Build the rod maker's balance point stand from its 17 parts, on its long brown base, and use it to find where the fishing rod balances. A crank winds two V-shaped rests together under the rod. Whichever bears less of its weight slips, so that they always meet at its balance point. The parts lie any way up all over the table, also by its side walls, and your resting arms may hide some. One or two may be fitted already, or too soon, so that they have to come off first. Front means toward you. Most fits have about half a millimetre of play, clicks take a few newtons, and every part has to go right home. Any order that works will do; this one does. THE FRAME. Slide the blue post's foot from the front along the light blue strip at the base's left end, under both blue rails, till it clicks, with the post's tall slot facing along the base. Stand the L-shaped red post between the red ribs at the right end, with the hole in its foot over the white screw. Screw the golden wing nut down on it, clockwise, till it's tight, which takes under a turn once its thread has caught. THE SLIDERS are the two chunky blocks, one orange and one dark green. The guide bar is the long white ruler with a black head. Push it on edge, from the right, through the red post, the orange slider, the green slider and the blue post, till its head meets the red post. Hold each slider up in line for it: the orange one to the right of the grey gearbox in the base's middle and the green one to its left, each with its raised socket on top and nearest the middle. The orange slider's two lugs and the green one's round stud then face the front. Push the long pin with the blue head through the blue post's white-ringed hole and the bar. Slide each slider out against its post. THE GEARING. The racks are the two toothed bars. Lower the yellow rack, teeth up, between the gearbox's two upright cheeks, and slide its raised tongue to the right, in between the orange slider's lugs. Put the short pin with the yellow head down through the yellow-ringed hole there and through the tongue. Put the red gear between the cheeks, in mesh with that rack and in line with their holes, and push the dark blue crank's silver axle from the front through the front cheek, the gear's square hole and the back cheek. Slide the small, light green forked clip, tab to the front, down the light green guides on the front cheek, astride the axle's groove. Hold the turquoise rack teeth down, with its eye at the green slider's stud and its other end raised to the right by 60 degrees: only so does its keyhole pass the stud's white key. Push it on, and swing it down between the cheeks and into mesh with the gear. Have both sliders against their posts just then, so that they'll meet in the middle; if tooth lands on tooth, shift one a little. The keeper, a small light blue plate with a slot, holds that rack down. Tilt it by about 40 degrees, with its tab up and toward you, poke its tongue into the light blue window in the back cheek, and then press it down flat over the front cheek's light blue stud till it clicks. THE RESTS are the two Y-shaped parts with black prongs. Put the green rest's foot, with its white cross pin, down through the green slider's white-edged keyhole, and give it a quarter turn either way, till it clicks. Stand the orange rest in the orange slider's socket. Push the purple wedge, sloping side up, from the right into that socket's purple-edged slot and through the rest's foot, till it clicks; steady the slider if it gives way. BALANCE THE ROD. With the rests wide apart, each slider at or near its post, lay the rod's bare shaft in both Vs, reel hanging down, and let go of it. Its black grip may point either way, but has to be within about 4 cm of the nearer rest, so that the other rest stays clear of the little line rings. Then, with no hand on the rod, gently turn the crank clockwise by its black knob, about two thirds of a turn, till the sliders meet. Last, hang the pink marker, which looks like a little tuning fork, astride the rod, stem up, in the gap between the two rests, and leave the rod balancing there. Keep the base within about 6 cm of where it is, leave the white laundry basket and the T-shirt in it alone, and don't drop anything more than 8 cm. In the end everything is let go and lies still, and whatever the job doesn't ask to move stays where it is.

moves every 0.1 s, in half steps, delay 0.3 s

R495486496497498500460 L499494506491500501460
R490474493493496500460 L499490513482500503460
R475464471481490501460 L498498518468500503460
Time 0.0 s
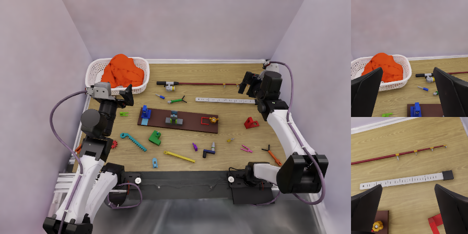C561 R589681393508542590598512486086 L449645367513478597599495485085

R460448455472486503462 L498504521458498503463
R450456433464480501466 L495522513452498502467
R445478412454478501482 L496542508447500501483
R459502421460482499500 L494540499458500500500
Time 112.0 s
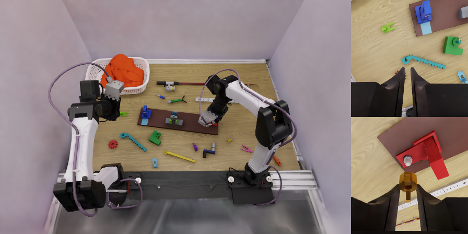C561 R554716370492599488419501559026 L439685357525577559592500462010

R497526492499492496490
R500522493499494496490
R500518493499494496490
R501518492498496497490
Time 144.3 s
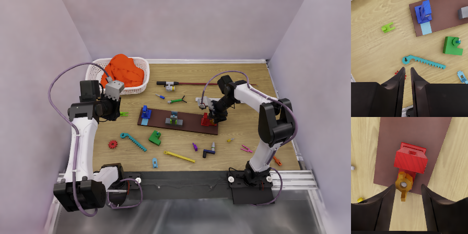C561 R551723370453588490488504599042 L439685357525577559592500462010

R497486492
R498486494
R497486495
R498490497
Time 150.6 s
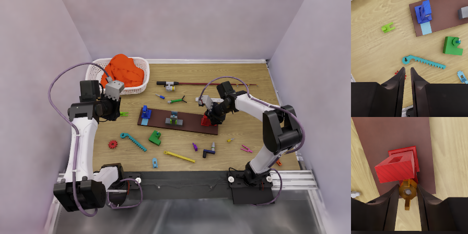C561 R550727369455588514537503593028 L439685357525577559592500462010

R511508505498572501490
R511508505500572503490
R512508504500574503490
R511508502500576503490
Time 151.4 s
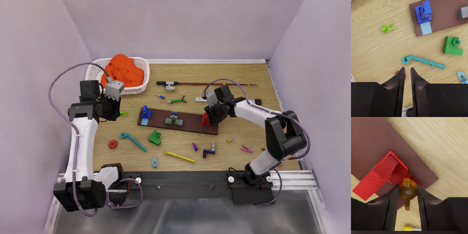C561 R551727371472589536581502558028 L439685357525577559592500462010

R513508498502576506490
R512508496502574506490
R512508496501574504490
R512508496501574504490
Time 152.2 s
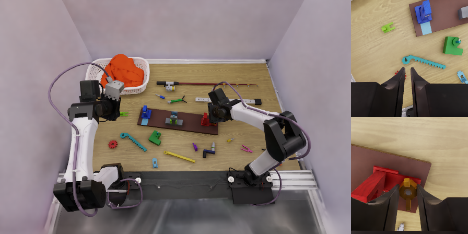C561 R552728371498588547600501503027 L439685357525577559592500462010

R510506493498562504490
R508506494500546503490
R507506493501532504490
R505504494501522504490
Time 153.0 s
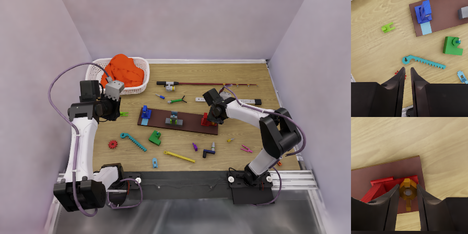C561 R553728371515588545594501467027 L439685357525577559592500462010

R504504495
R504504495
R502504496
R502504496
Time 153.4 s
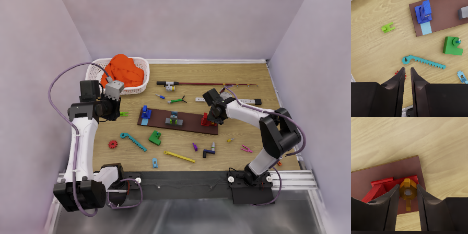C561 R553728371516588545593502463027 L439685357525577559592500462010

R502504496
R502504496
R502504496
R500502500498500501514
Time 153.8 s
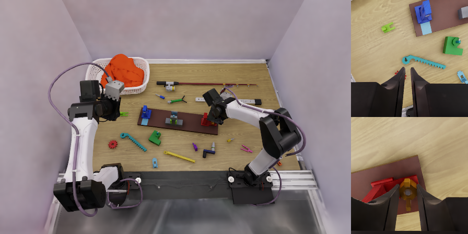C561 R553728371516588545593502462027 L439685357525577559592500462010

R500498503501500502506
R500498503501500502505
R494494509
R496494508
R496494508
R496478505
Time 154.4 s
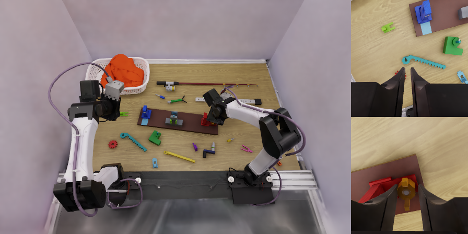C561 R554728371517588544592502461032 L439685357525577559592500462010

R495462503
R496452505494496502500
R497442510485496503500
R500446514475494503500
R507466517466492504500
R510480517461492508500
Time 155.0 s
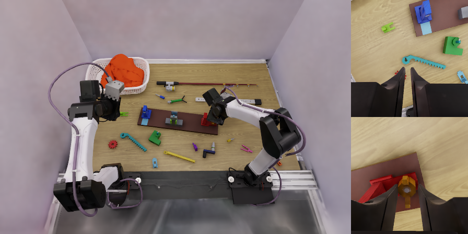C561 R552725370515590541592501462032 L439685357525577559592500462010

R514486512457490509500
R516490506454488511500
R518488502452488515500
R519490496454488518500
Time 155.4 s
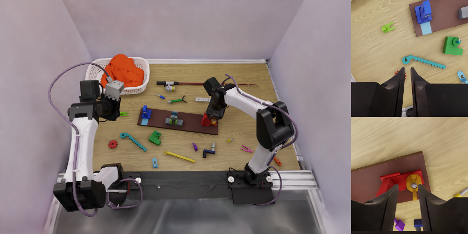C561 R551722374511597524592499462032 L439685357525577559592500462010

R520492493455490520500
R517494486466490517500
R511496485473490514500
R509496481481492511500
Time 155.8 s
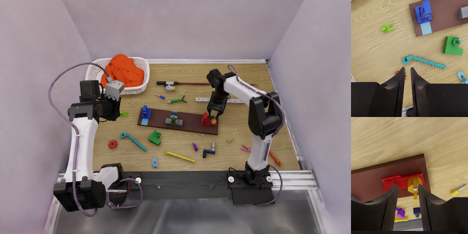C561 R552724376502600501593498463032 L439685357525577559592500462010

R507490490489492508500
R512488499496494505500
R514486502500494503500
R515486504
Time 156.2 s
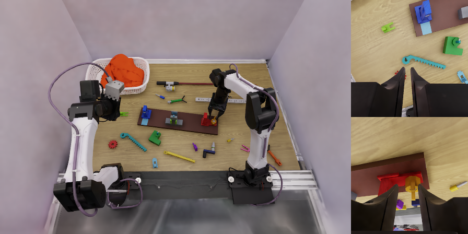C561 R552726374497599490593499464032 L439685357525577559592500462010

R515486504
R516486506
R513488505
R509490506
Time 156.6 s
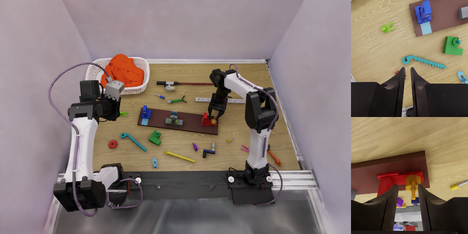C561 R552725374495599488594500465032 L439685357525577559592500462010

R504492502
R501494502
R498496501
R498496501
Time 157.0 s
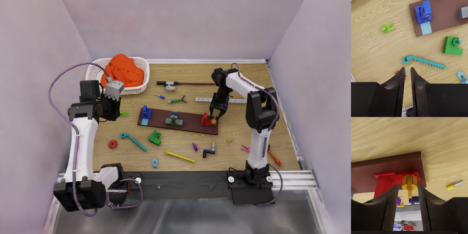C561 R554724374495599487594500467032 L439685357525577559592500462010

R500496503
R500496503
R498496501
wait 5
R498504497504500499505
R497510492506500498505
R499512491
R497522490
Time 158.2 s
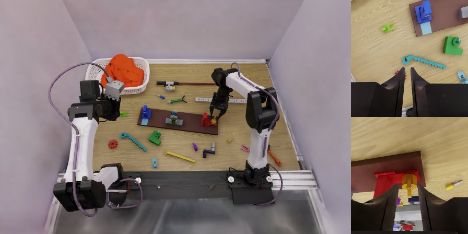C561 R554724374495599488594501467033 L439685357525577559592500462010

R496528491
R495532489
R495528489
R494526492
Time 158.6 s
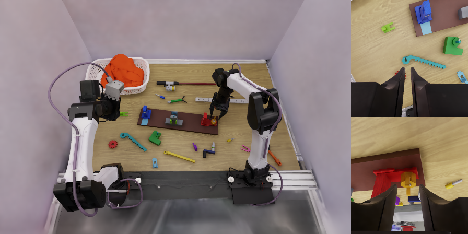C561 R554724373494599489594502467036 L439685357525577559592500462010

R494526492
R494522492
R494518492
R494514495
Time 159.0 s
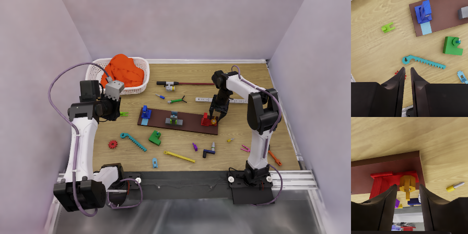C561 R554727372495599489594501467036 L439685357525577559592500462010

R497512495
R498512494
R497512492
R498512494
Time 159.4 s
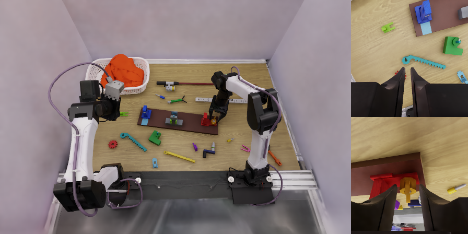C561 R553727372495599489594502467036 L439685357525577559592500462010

R498508497
hold
hold
hold
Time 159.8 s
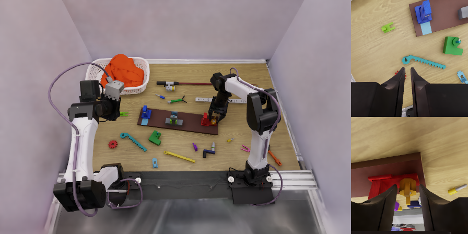C561 R553729371496599489594500467036 L439685357525577559592500462010

hold
hold
R502500499499498498464
R502500499499500498464
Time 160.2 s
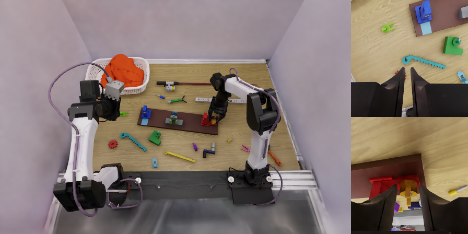C561 R553729371496599490594500467036 L439685357525577559592500462010

R500500500500500500474
R499500498498500501474
R500500500498500501474
hold
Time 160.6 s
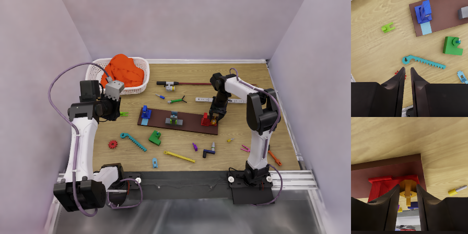C561 R553729371496599490594500467027 L439685357525577559592500462010

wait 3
R501502502500508500490
R503504505498518501490
R505504504498532501490
R506504501500544503490
R504504499500554503490
R504504499500560503490
R506504498497566502490
R508506497497572502490
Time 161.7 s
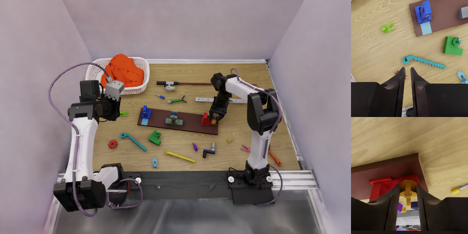C561 R553729371496599491591500458027 L439685357525577559592500462010

R507506495495574503490
R507506495495576503490
R505506497493570505490
R504506495493566505490
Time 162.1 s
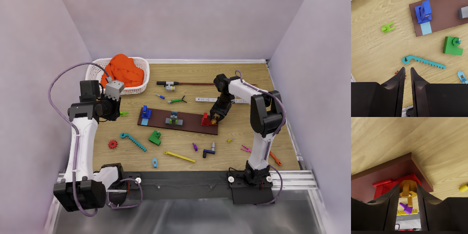C561 R554729371494600494581501442028 L439685357525577559592500462010

R502506496493552505490
R498506494493536505490
R497506495492524503490
R498506494492522503490
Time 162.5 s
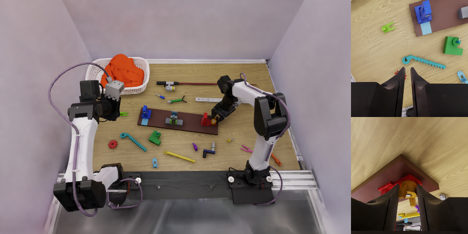C561 R555729371493600496562501422028 L439685357525577559592500462010

R498506494492522503490
R495506493493522505490
R497506495493520505490
R497506495493520505490
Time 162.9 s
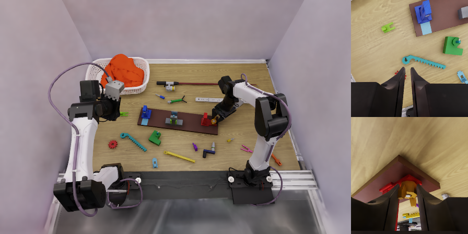C561 R555729371493600496561501421027 L439685357525577559592500462010

R495506493492516503490
R495506493492514503490
R497506495495510503490
R495506496495506503490
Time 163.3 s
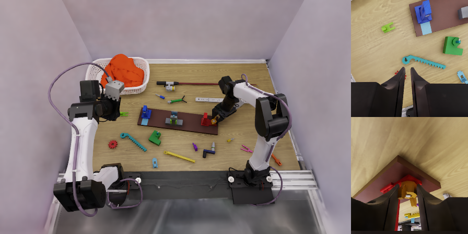C561 R555729371493600496558501418028 L439685357525577559592500462010

R495506496497504502490
R494504495
R495504496
R497502500498502501518 L500500500500500500516
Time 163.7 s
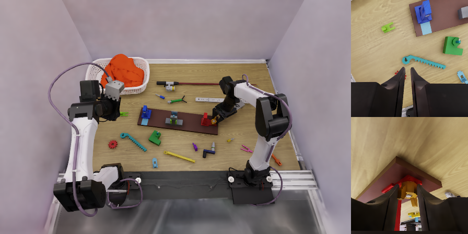C561 R555729371492600496555501416029 L439685357525577559592500462010

R498498504501500502518 L500500500500500500516
R498498504501500502517 L514494502500508500511
R502496506506486498500 L528486505500518500500
R507496507508478494500 L552492507497532500500
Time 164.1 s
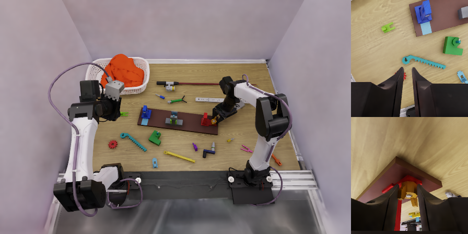C561 R555729371490599494548499412044 L439685357525577559592500462025

R510496507510474493500 L572498508497546500500
R518484512510472493500 L586512503497556500500
R523470515511472492500 L589520498499558498500
R529454521510472493500 L590524492502560499500
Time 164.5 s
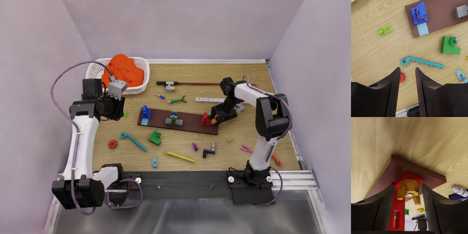C561 R554729370488599493543499410045 L445685358530577556588500452025

R533438526513472494500 L592528491502560499500
R539422524515466494500 L593536485502560499500
R544414517517460496500 L592544481500560497500
R536428509517460496500 L564534486500544497500
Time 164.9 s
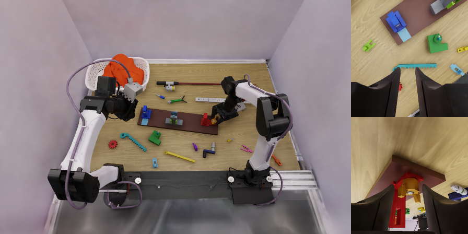C561 R555726372488599493542499409045 L458688357544578544571499430025

R534422503522450497500 L564532484502544496500
R534418496528440497500 L568532478502546496500
R529428496526442499500 L561530479501540494500
R530426498533440498500 L567534470499544496500
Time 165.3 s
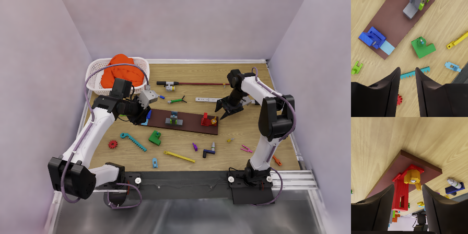C561 R560718374487599496546502411045 L468693354553579531553498415025

R531430495536436499500 L566536468501544494500
R525442494532440497500 L556532472501538494500
R527446490531438495500 L564536462500544493500
R528452487533436494500 L564538459500544493500
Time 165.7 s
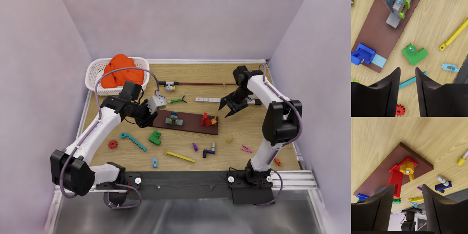C561 R563710373485599502558511419045 L477697351558578521535499406025

R525462487529440492500 L557534462500540493500
R527460486531440492500 L561538451498544494500
R528458487535438490500 L559540448500544493500
R525464490532442490500 L554536452500540493500
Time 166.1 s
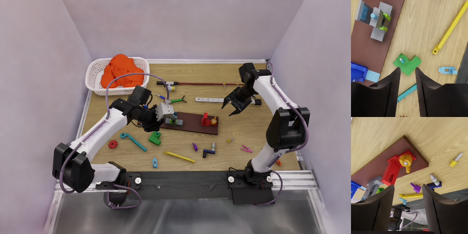C561 R565703371482598510569520431045 L486702345562578508516498401025

R527464493535442487500 L555542443497542492500
R525466494537440486500 L553544443497542492500
R527470496534442486500 L549544445497540492500
R526466499538442485500 L548550436497540492500
